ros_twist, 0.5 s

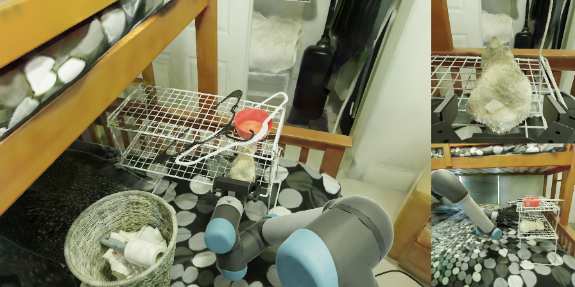R 738 37 228, 69 -68 -23, -70 -71 1, 85. Camera 144 470 989, 66 -38 -65, -50 -87 0

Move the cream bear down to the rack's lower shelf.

twist: {linear: {x: -0.052, y: 0.051, z: 0.046}, angular: {x: 0.00, y: 0.00, z: 0.00}}
gripper: {position: 0.085}
